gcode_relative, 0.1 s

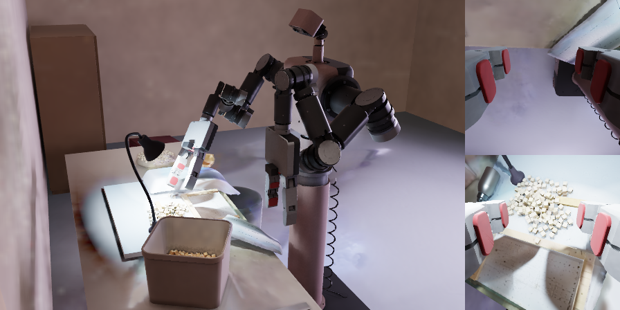R 544 -28 93, 51 37 -78, 29 -92 -26, 106. L 336 417 153, -2 -3 -100, 0 -100 3, 104. Camera 945 1681 851, -32 -88 -34, -94 34 0

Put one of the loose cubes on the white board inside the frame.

T1 G91 G1 X6.8 Y4.3 Z-4.7 A0.3 B-3.3 C1.5 S106.0
T2 G91 G1 X0.0 Y0.0 Z0.0 A0.0 B0.0 C0.0 S105.3
